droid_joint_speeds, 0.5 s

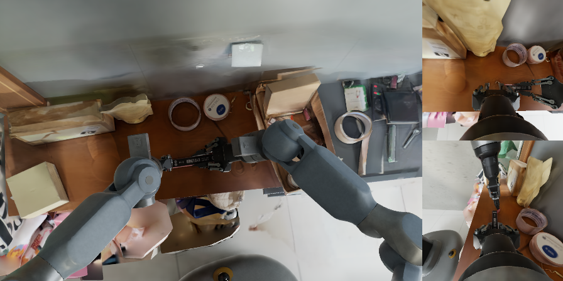R joints -21 52 -21 78 18 -18 -54, 518 -44 14, 13 72 -68, 99 -17 0, 22. L joints -31 -65 85 -83 -150 29 -46, 548 44 26, 19 -13 -97, -18 -98 9, 36. Camera 392 -51 1363, 12 -4 -99, -31 -95 0

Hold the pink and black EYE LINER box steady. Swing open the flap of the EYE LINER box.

[0.00, 0.00, 0.00, 0.00, 0.00, 0.00, 0.00, 0.81, -0.08, 0.05, -0.02, -0.09, -0.06, 0.02, -0.06, 0.65]
